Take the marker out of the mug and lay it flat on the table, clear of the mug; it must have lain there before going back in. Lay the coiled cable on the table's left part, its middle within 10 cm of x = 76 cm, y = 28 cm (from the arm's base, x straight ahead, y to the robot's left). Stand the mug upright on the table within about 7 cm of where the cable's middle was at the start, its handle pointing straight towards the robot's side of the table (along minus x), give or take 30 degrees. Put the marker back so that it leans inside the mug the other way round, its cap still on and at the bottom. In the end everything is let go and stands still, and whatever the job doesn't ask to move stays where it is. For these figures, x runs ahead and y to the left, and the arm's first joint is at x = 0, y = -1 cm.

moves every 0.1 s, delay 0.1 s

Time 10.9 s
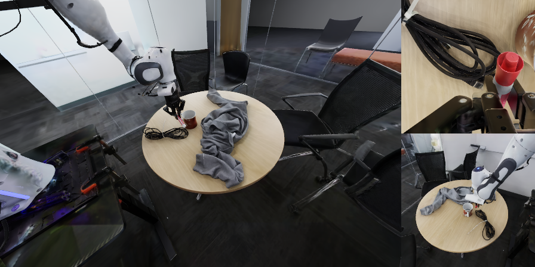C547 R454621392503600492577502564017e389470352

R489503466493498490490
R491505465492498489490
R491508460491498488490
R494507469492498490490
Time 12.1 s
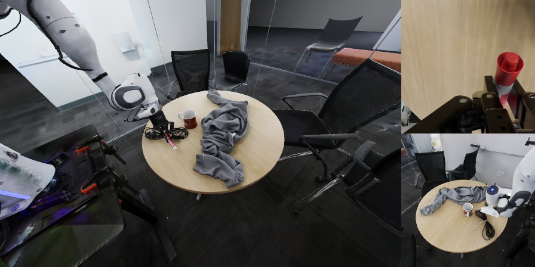C547 R442636360523591466579503561017e369481365

R503517484494496490490
R505514490495496491490
R506512493496497492490
R508511498497497493490
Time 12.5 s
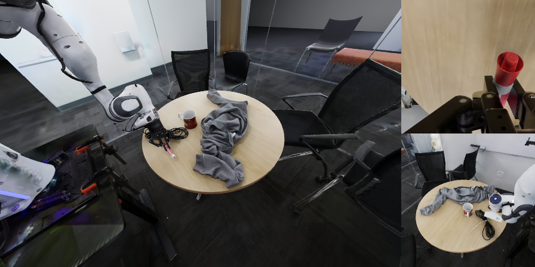C547 R440642353528587460578503562017e363489368

R509508502498497494490
R509507506499497495490
R509506508500497495490
R509506509500497496490
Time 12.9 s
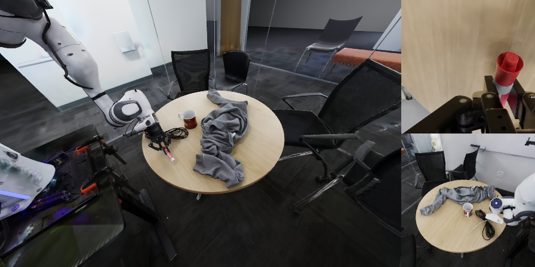C547 R440645350531585457578503562017e360495370

R509504510501497497490
R509504510501497497490
R508505511501497497490
R507504511502497497490
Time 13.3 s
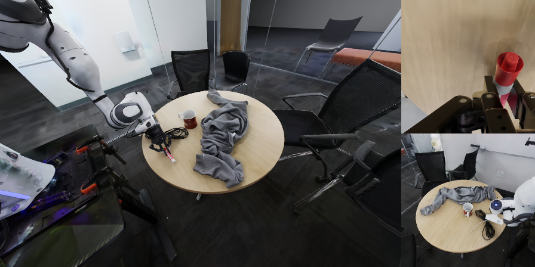C547 R440647350532584456578502562017e359497370

R507503511502497498490
R506501512502497498490
R505500512502497498490
R505499512502497498490
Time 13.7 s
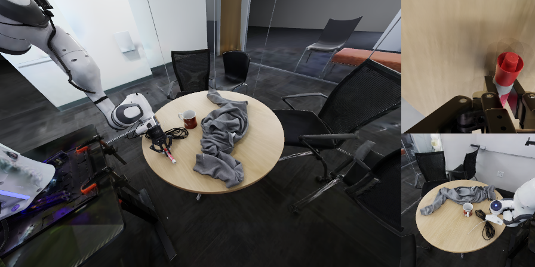C547 R440648350533584456578502562017e359499371

R505499512502497498490
R504499510
R504499506
R504499502
